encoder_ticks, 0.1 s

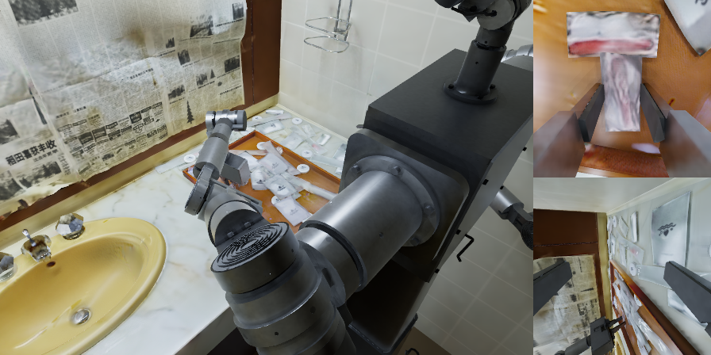R joints 63 -101 -59 -117 61 38 27, 367 -416 113, 93 2 -37, -37 0 -93, 80. L joints -138 -113 145 -39 -32 74 27, 580 2 19, 5 -20 -98, -97 -23 -1, 30. Camera -133 549 864, 53 -52 -67, -71 -71 0
2763,900,1378,714,2745,2486,2361,80,480,765,3696,1608,1680,2892,2355,30

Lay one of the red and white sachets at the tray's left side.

2763,900,1378,714,2745,2486,2361,80,476,766,3694,1600,1678,2902,2352,21
